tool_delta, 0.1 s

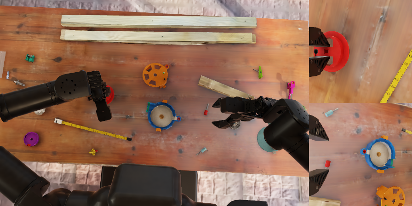R 244 997 183, -42 91 3, 7 0 100, 59. L -224 1049 290, -7 97 25, -97 -1 -24, 20. Camera 1122, 0 97 23, 100 0 0

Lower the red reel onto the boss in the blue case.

R500500500500500500501 L533443483503500512480
